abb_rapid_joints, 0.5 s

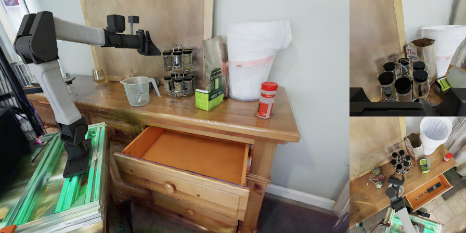R joints 45 87 74 3 38 10, 394 256 236, 98 11 -14, 11 -99 -5, 50. Camera 207 -587 340, 25 85 -47, 95 -32 -7
MoveAbsJ [45.2,87.3,73.6,3.2,38.2,9.6], vmax, fine, tool0;
g_MoveTo 50.4;

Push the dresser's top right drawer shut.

MoveAbsJ [41.2,75.2,62.0,-6.5,31.3,22.5], vmax, fine, tool0;
g_MoveTo 50.1;
